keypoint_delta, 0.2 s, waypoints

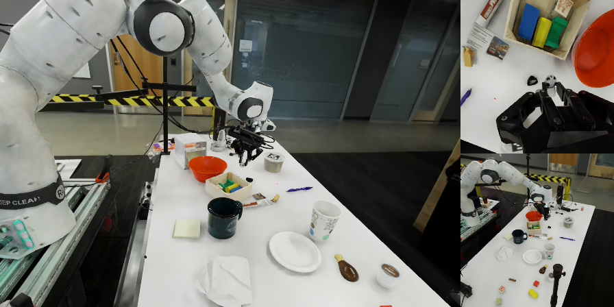R 99 427 890, -8 99 12, -89 -13 44, 23. Camera 531, 4 40 91, 100 -9 0

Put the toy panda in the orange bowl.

R425490503481497508521502488
